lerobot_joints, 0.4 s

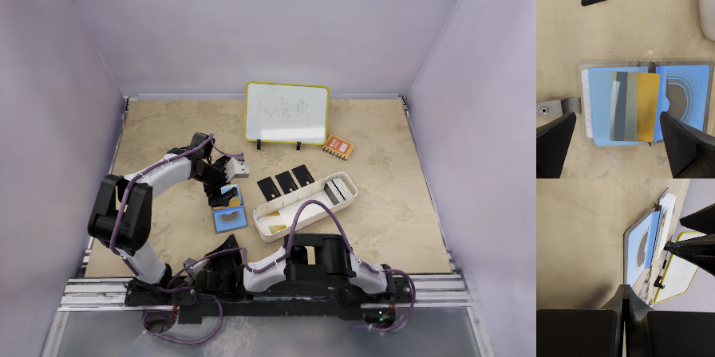R joints 90 129 70 6 59 -38, 156 120 19, 85 30 -43, 42 9 90, 0. L joints -19 97 60 -34 29 54, 306 141 53, 10 -55 -83, -98 -21 2, 88. Camera -159 13 957, 49 -1 -87, -1 -100 1
{"right_j1.pos": 90.0, "right_j2.pos": 128.8, "right_j3.pos": 69.8, "right_j4.pos": 5.7, "right_j5.pos": 59.2, "right_j6.pos": -37.6, "right_grip.pos": 0, "left_j1.pos": -18.6, "left_j2.pos": 97.1, "left_j3.pos": 59.9, "left_j4.pos": -33.8, "left_j5.pos": 28.8, "left_j6.pos": 54.4, "left_grip.pos": 99}

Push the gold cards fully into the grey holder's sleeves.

{"right_j1.pos": 90.0, "right_j2.pos": 128.8, "right_j3.pos": 69.8, "right_j4.pos": 5.5, "right_j5.pos": 59.2, "right_j6.pos": -37.6, "right_grip.pos": 0, "left_j1.pos": -21.0, "left_j2.pos": 93.5, "left_j3.pos": 53.5, "left_j4.pos": -25.8, "left_j5.pos": 25.4, "left_j6.pos": 51.9, "left_grip.pos": 100}
